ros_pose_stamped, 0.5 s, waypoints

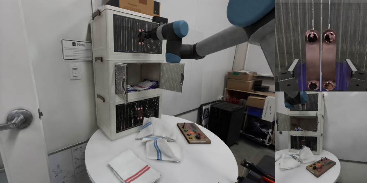R 853 -40 679, 100 1 0, 1 -100 0, 56. Camera 130 501 538, 80 -55 -23, -57 -82 1
pose: {position: {x: 0.8529, y: -0.0402, z: 0.6794}, orientation: {x: -0.707, y: -0.006, z: -0.707, w: 0.005}}
gripper: {position: 0.0563}

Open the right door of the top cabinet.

pose: {position: {x: 0.8556, y: -0.0399, z: 0.6794}, orientation: {x: -0.708, y: -0.006, z: -0.706, w: 0.006}}
gripper: {position: 0.0536}
